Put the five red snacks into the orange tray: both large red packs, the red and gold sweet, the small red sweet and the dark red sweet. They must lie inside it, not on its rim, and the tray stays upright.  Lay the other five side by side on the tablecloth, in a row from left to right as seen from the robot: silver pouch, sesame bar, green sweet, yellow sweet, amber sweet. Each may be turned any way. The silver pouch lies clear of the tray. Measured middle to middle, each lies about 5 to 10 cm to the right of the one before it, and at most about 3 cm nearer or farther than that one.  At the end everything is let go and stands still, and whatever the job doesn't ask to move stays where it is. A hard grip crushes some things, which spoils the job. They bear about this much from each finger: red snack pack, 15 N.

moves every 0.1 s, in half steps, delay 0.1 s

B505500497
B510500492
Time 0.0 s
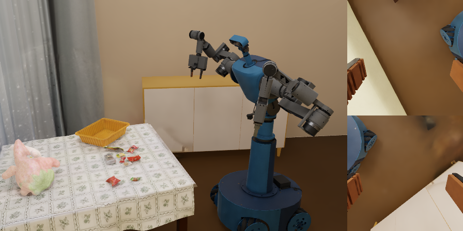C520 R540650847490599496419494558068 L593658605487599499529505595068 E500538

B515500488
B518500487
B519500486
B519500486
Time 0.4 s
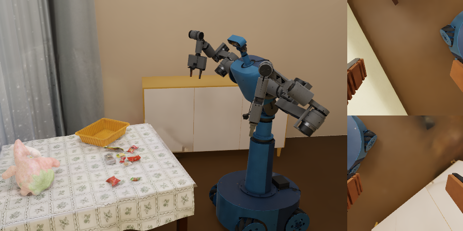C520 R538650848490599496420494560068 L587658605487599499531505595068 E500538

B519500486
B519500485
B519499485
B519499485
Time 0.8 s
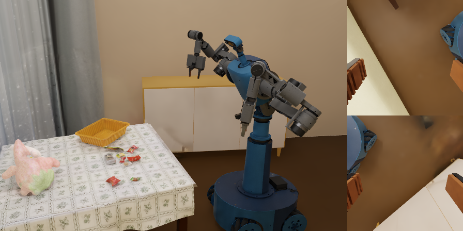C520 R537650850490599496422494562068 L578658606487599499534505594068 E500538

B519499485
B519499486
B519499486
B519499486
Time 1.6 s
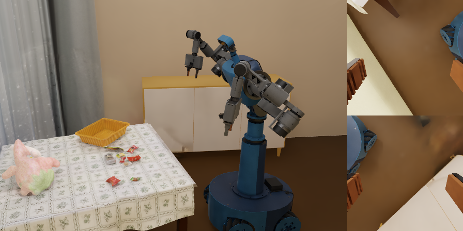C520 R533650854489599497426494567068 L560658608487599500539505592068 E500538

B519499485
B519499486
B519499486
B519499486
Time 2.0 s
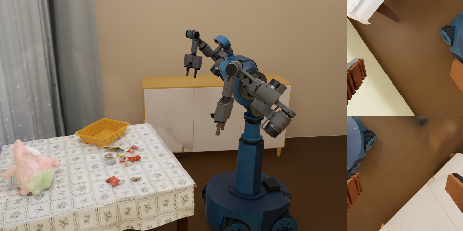C520 R531650856489599497428494569068 L552658609487599501542505591068 E500538

B519499485
B519499485
B519499485
B519499485
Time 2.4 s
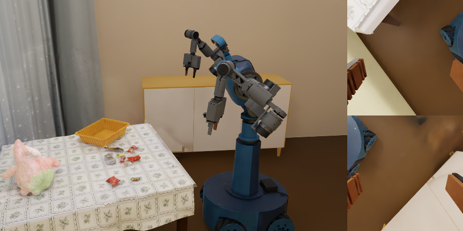C520 R529650858489599497430494571068 L542658611487599501545505589068 E500538

B518499485
B518499486
B518499486
B519499486
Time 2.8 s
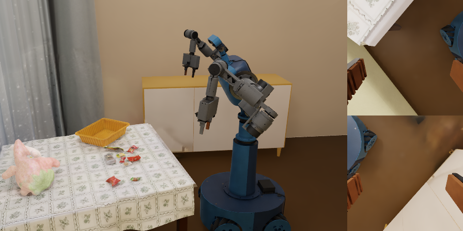C520 R528650860489599498432494573068 L533658612487599501547505588068 E500538

B519499485
B519500485
B519500485
B519500485
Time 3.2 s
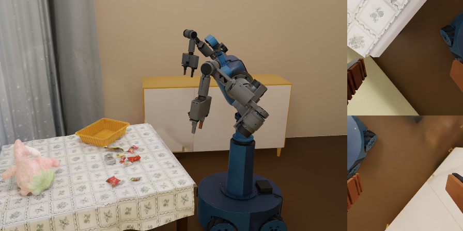C520 R526650862489599498434494575068 L524658615487599502550505586068 E500538

B519499486
B519499486
B519499486
B519499485
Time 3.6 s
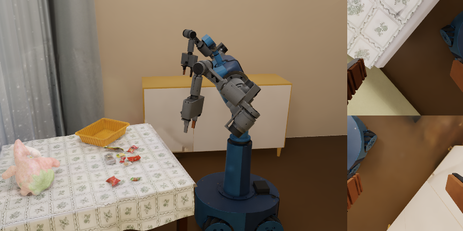C520 R525650864489599498436494577068 L516658616487599502552505585068 E500538

B519499485
B519499485
B519499485
B519499485
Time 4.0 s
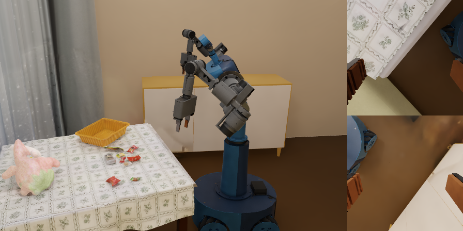C520 R523650866489599499439494579068 L506658620487599502555505583068 E500538

B519499486
B519499486
B519500486
B519500485
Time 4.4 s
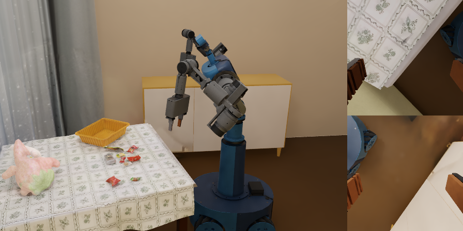C520 R522650869489599499441494581068 L498658622487599503557505582068 E500538

B519500485
B519499485
B519499485
B519499485
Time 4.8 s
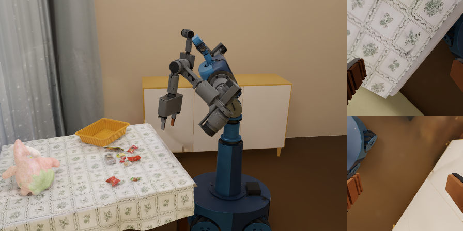C520 R521650871489599499444494582068 L489658625488599503560505580068 E500538

B519499486
B519499486
B519499486
B519499485
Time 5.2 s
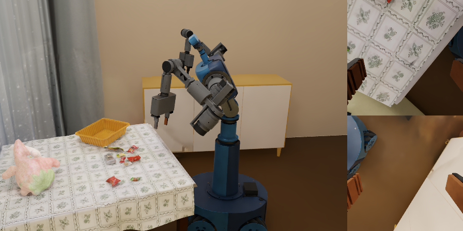C520 R520650873489599500446494584068 L481658629488599504562505578068 E500538

B519500485
B519500485
B519500485
B519499485
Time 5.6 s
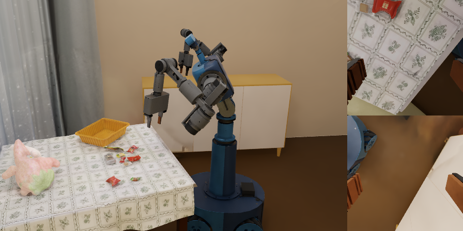C520 R519650875489599500448494585068 L473658632488599504564505577068 E500538

B519499485
B519499486
B519499486
B514500490
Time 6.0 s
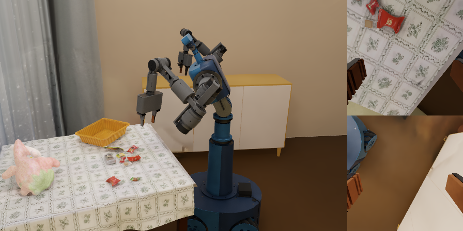C520 R517650878489599500451494587068 L464658636488599504567505574068 E500538

B509500494
hold
hold
hold
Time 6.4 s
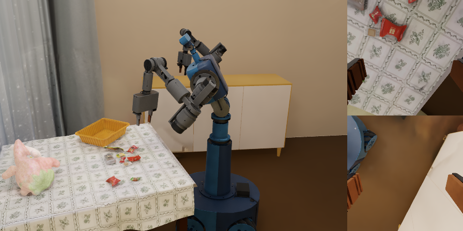C520 R517650879489599500452494588068 L460658638488599504568505573068 E501539

hold
E676521
E676521
E634509
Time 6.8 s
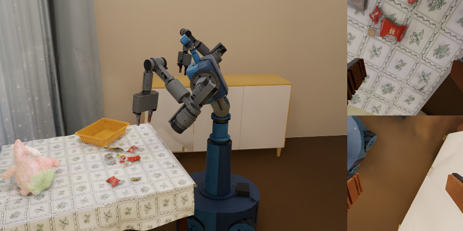C520 R517650879489599500452494588068 L460658638488599504568505573068 E512541

E564501
E516500
hold
hold
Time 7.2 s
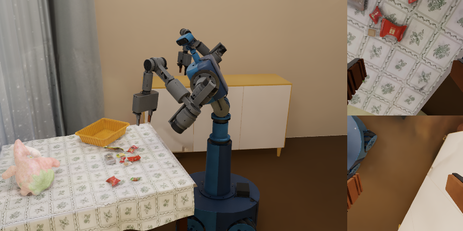C520 R517650879489599500452494588068 L460658638488599504568505573068 E535543

L497502501500498500500
L494508499501490498500
L489516500503480497500
L485524500504470495500
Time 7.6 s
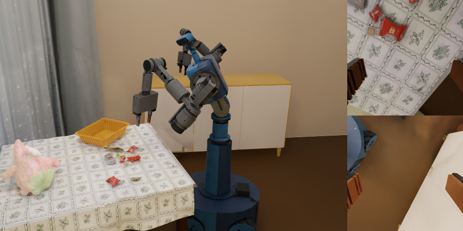C520 R517650879489599500452494588068 L459659638489599505564504577068 E535543

L480532500504462495500
L478540499503458493500
L477546497503454493500
L476550496503448493500
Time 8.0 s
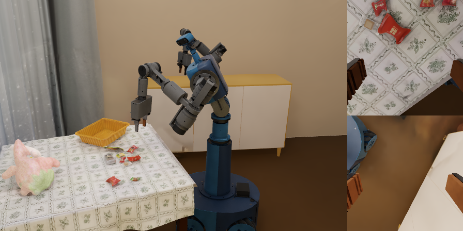C520 R517650879489599500452494588068 L455666638492600505538499592068 E535543

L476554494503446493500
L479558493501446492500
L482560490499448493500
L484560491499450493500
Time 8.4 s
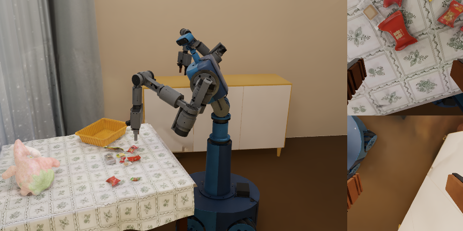C520 R517650879489599500452494588068 L450677637495600503498496600068 E535542

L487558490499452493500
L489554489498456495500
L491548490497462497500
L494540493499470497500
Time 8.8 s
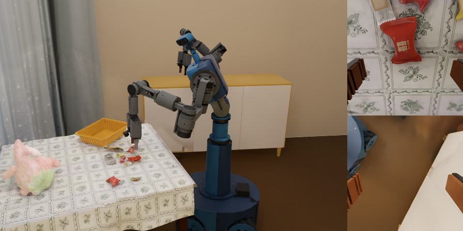C520 R517650879489599500452494588068 L447689634499600501464498593068 E535542

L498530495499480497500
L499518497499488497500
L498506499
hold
